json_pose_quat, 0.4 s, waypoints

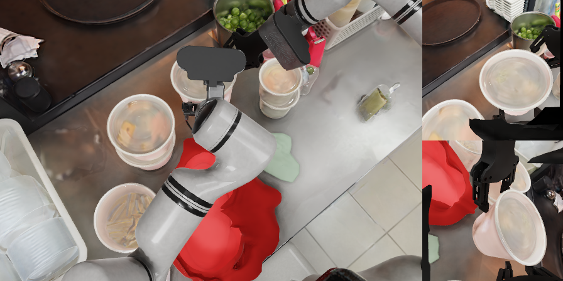R 516 -240 166, 40 45 -80, 86 12 50, 28. L 452 -121 176, 47 -24 -85, -60 -79 -11, 58. Camera 206 53 792, 27 -21 -94, -61 -79 0
{"right": {"position": [0.516, -0.240, 0.166], "rotation": [0.022, 0.580, 0.749, 0.319], "gripper": 0.028}, "left": {"position": [0.452, -0.121, 0.176], "rotation": [0.037, 0.905, -0.323, 0.274], "gripper": 0.058}}

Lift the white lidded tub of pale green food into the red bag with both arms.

{"right": {"position": [0.494, -0.227, 0.172], "rotation": [0.015, 0.581, 0.745, 0.328], "gripper": 0.029}, "left": {"position": [0.435, -0.119, 0.182], "rotation": [0.044, 0.900, -0.336, 0.275], "gripper": 0.057}}
